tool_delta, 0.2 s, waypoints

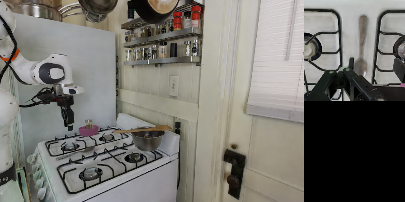R -405 277 800, 3 100 6, -63 -2 77, 66. Camera 451, 0 17 99, 100 -2 0

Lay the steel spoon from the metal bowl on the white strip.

R490495492503502500499
